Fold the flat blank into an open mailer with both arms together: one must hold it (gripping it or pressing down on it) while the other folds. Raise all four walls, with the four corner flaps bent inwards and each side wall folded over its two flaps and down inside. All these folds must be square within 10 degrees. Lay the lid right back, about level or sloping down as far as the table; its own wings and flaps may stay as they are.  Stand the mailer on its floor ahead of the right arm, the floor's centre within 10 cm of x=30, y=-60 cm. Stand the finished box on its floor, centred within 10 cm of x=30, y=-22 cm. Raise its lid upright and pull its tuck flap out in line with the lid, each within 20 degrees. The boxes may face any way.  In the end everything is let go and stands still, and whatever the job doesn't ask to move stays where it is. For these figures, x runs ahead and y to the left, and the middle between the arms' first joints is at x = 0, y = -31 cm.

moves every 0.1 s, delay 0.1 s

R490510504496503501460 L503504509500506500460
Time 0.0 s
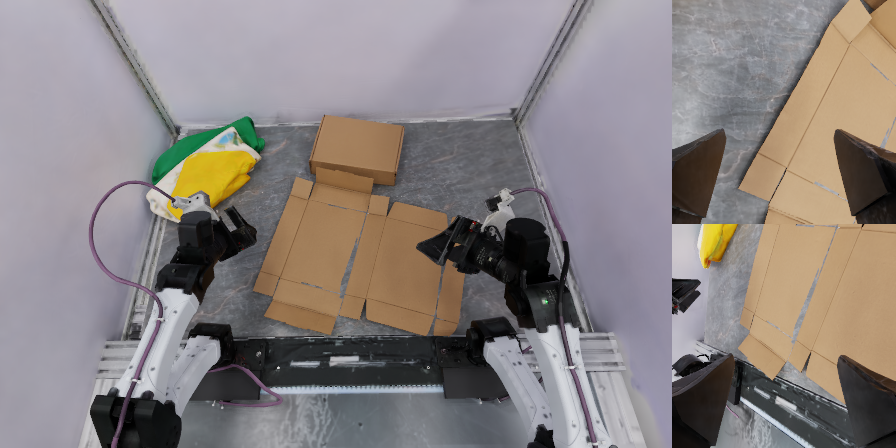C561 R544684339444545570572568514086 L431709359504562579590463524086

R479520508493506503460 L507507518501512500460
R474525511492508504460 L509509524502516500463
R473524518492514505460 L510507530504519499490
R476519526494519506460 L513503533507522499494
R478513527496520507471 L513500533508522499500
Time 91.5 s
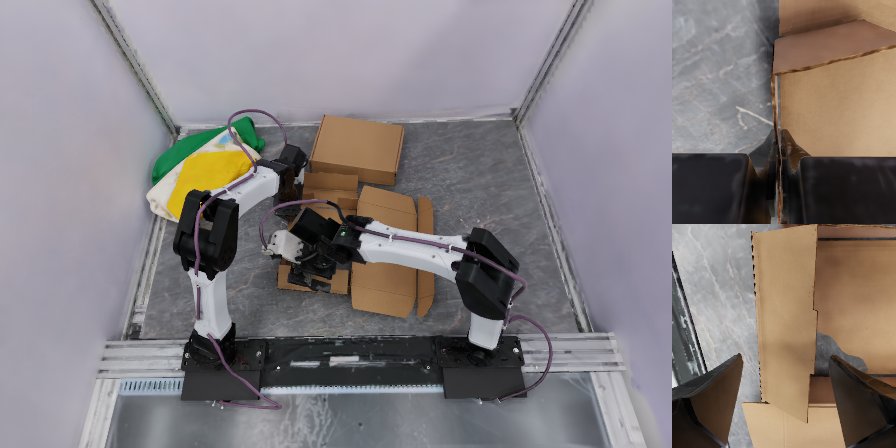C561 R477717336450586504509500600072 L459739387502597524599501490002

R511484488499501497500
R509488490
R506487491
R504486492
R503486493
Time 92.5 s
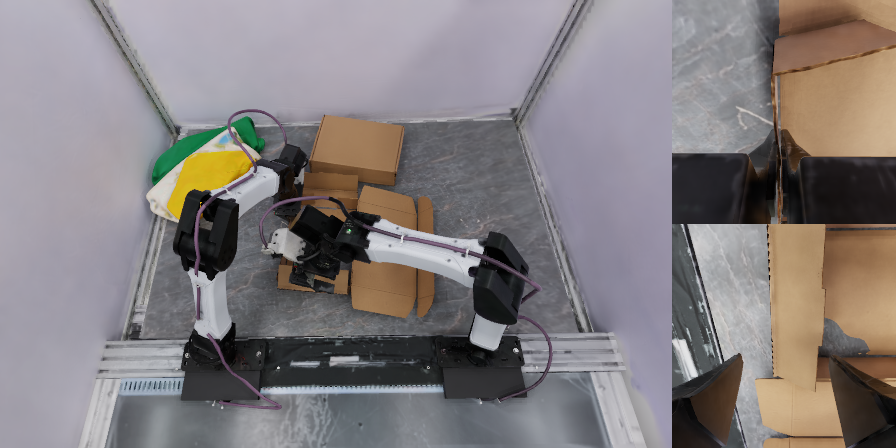C561 R479711333451587504510501599072 L459739387502597524599501490002

R500504500
R500504501
R500504501
R500504501
R500504500
R500504500
R500504500
R499510499507500499473
R498516497514500498473
R498521495521499497480
R498519494525499497500
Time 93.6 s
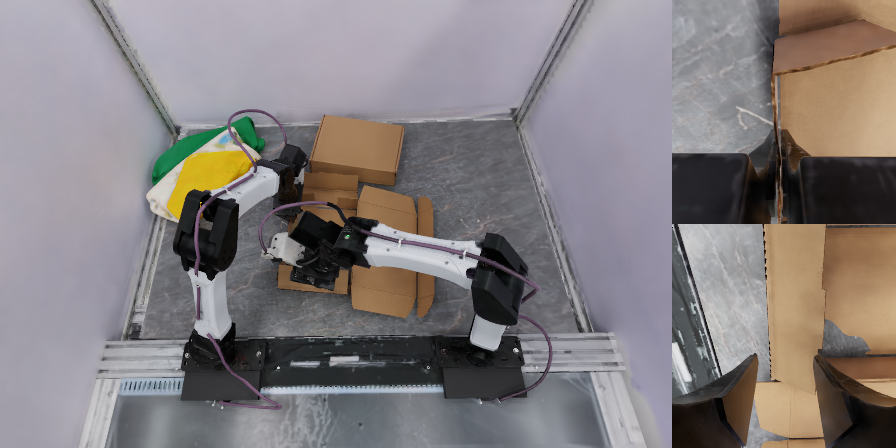C561 R479714332454588509509495599046 L459739387502597524599501490002

R495512500528500500500
R494506505530502502500
R494504509528502503500
R495504510525502504500
R496506513520502504500
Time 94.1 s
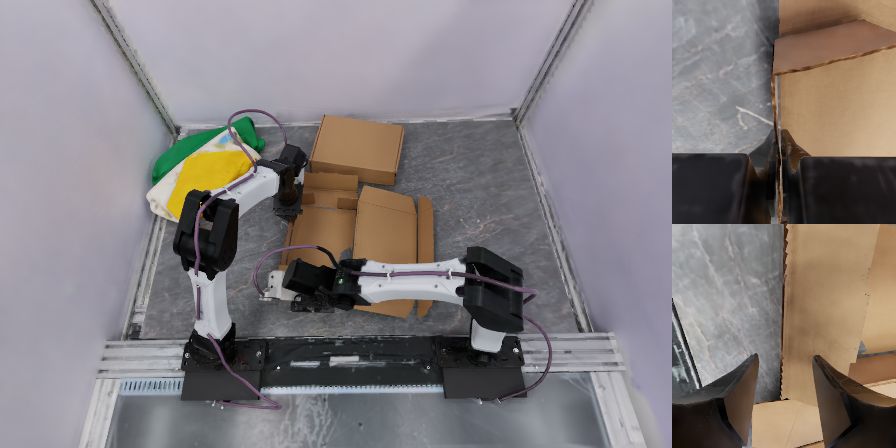C561 R479724327458586531505469595046 L459739387502597524599501490002

R498509515515502503500
R498507519510501503500
R499508522505500502500
R501510524502500501500
R503513526499500500500
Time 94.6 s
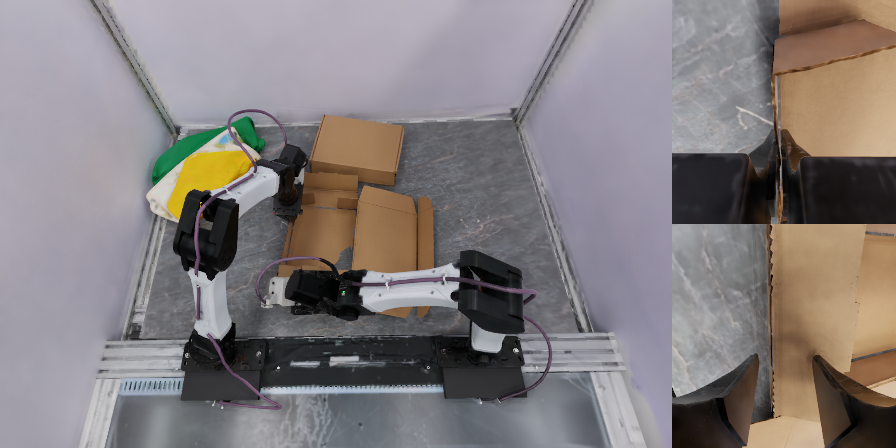C561 R478727331455579541508458590046 L459739387502597524599501490002

R503516519491499500500
R503517511483498501500
R502520506477498501500
R502524499472497500500
R501526493471496500500
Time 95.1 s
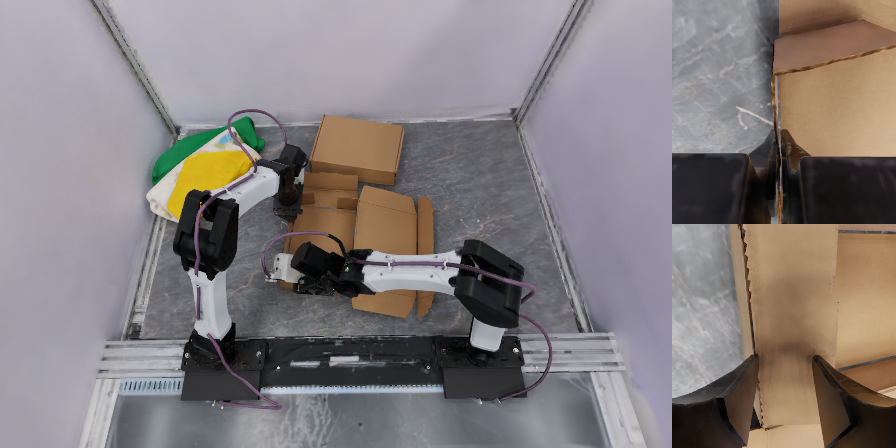C561 R478727339452581533512468594046 L459739387502597524599501490002

R503528492471497499500
R506527491476498498500
R506529489482498497500
R507530487486498496500
R507532488488499495500
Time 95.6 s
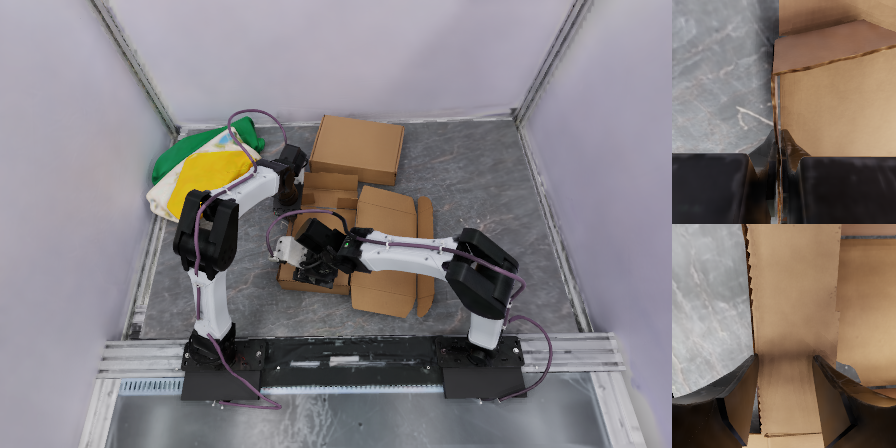C561 R477728340447584513511492599046 L459739387502597524599501490002

R508533488489499494500
R508532489491499494500
R508532489492499493500
R508532488492499493500
R508532489492499493500
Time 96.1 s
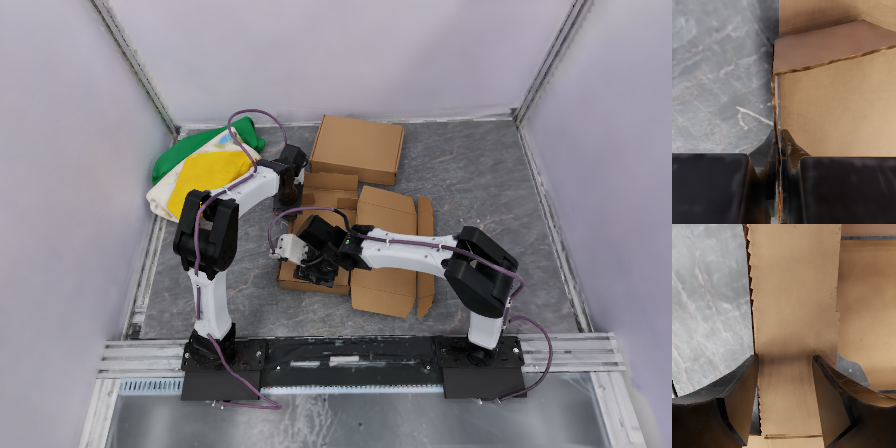C561 R477728340446584510511495599046 L459739387502597524599501490002

R508532489493499493500
R508532488493499493500
R508532489493499493500
R508532489493499493500
R508532489493499493500
R508532489493499493500
R508532489493499493500
R508532489493499493500
R508532489493499493500
R500500500500500500500
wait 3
R505498494496499496513
R509496490494499493513
R510496489493499492510
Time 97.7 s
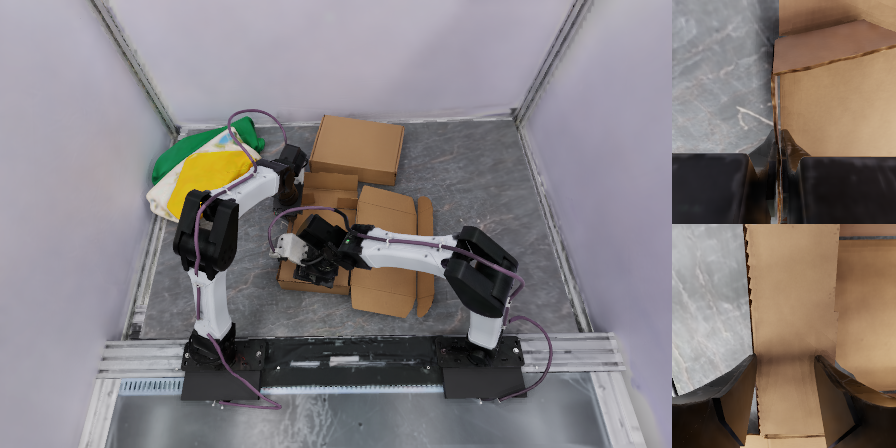C561 R477728340447584509510496599053 L459739387502597524599501490002

R507501490495499494500
R505509492497499496500
R504514492498499497500
R503516493499499497500
R503517493
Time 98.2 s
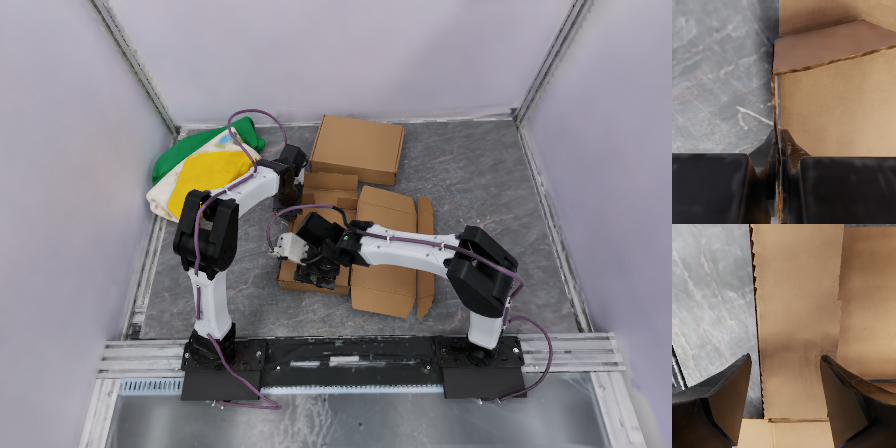C561 R479727339450587507510498599058 L459739387502597524599501490002

R502519495501499497500
R502519496
R502518497502500498500
R502515497
R501512498
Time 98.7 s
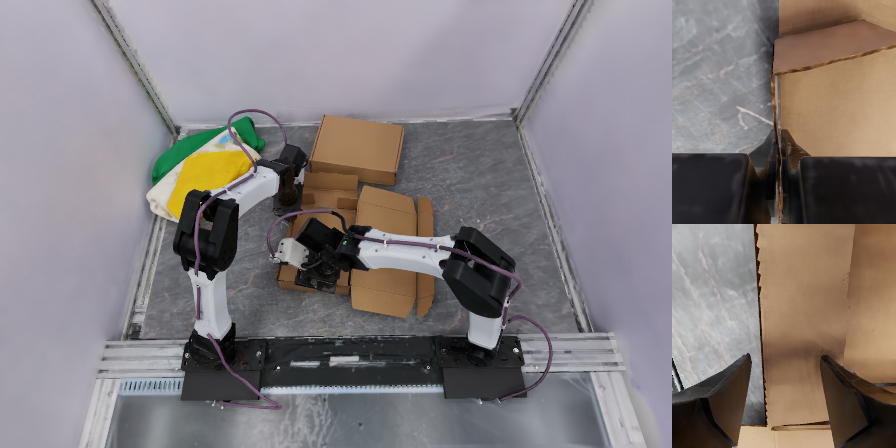C561 R479730338452587508510497599058 L459739387502597524599501490002

R501510498
R501509497
R502509497
R502509497
R502509497
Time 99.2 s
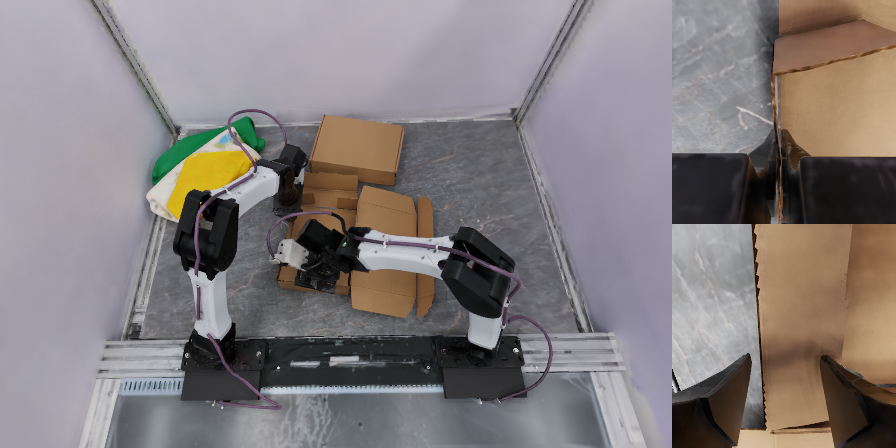C561 R479731338452587509510496599058 L459739387502597524599501490002

R502507497
R501503498
hold
hold
hold
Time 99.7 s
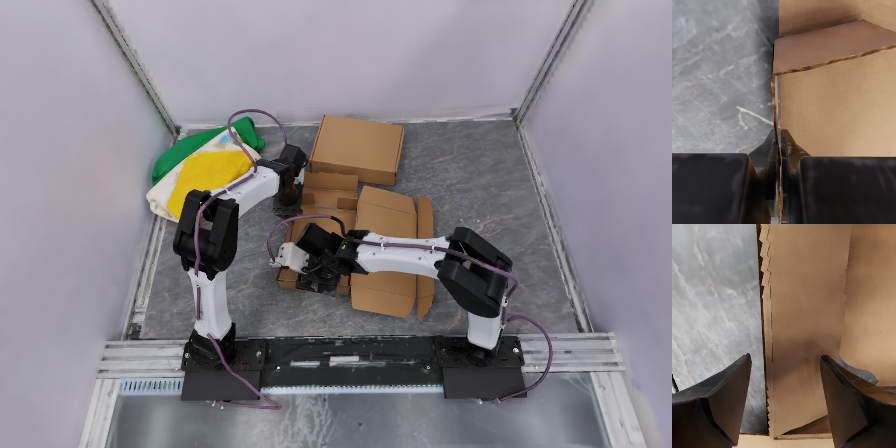C561 R480733337453588508509496599058 L459739387502597524599501490002

hold
R500502502499500501488
R499505502497500502488
R499507503496500502491
R500509500496499502500
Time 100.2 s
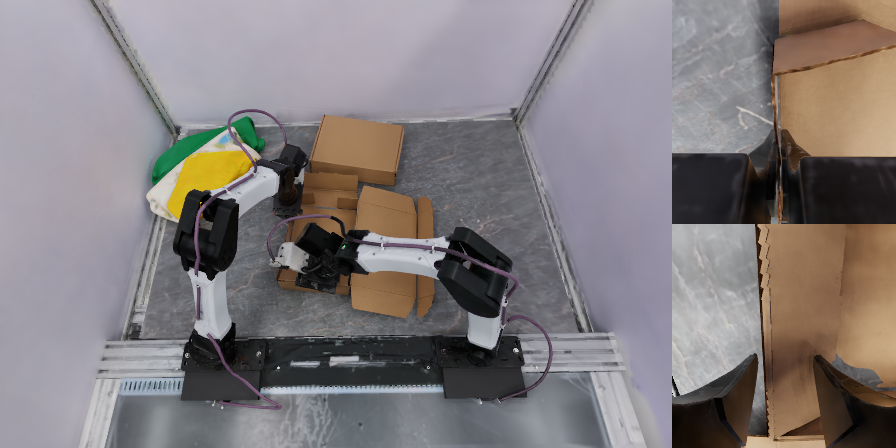C561 R479733337452588508509496599047 L459739387502597524599501490002

R500510498495499501500
R501510497496500501500
R500507499496500501500
R500505499497500501500
R500502500497500501500
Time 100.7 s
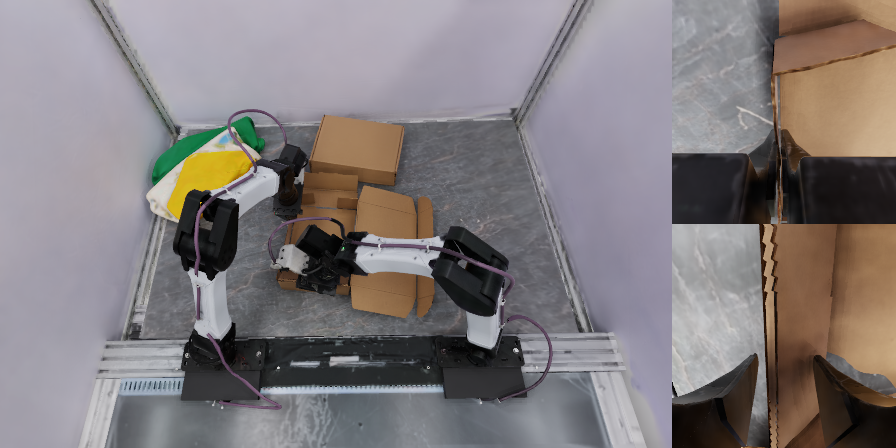C561 R479736336452588506509498600047 L459739387502597524599501490002

hold
hold
R500501497498500501495
R500501494498500501495
R500501494498500501492
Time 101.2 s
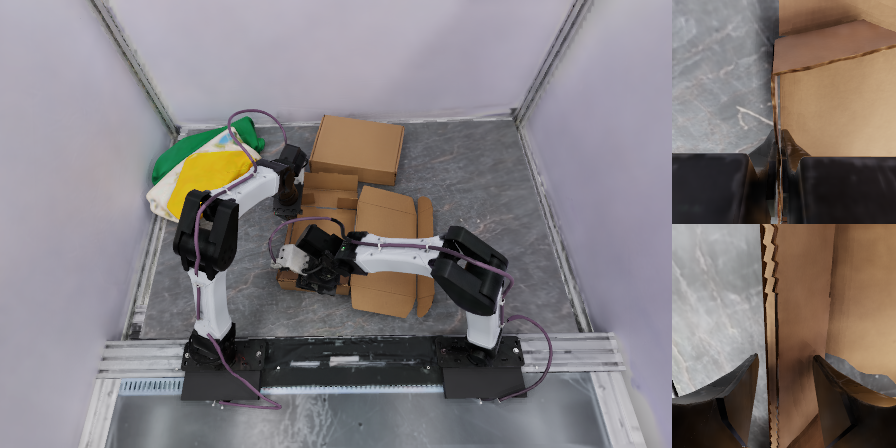C561 R479736336452587505509500600044 L459739387502597524599501490002

R500500495499500501492
R500498497499500501492
R499498498500499501492
R499497498500499501492
R499497498500499501492
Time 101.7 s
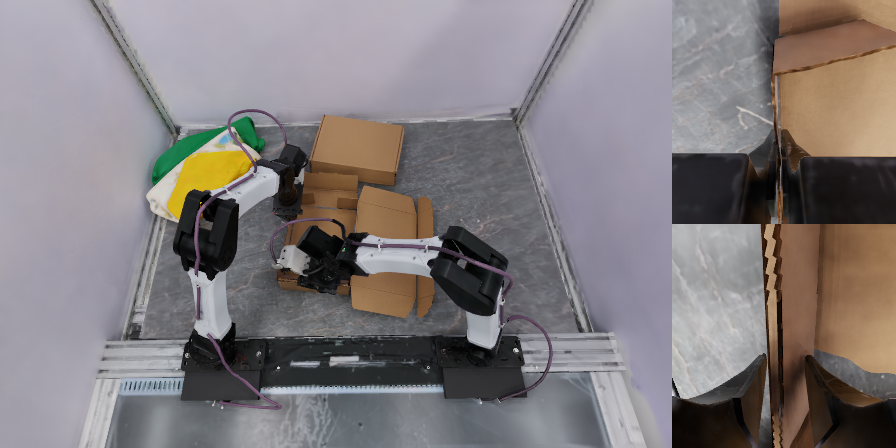C561 R479737336452587504510501600031 L459739387502597524599501490002

R499497498500499500492
R500497498500499500492
R500497499500499500492
R500500499500499500492
R500503499500499500492
